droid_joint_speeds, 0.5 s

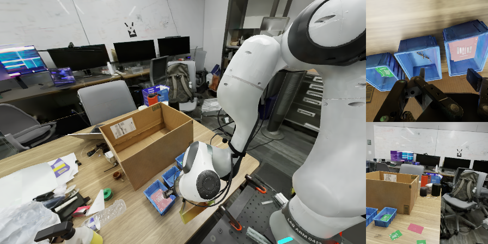R joints -27 26 56 -148 -117 143 140, 403 248 116, 54 2 -84, 10 99 9, 70. Camera 99 395 738, 65 -47 -59, -62 -79 -5

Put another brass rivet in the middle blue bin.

[-0.18, 0.19, 0.10, 0.27, 1.77, -0.36, -1.17, 0.14]
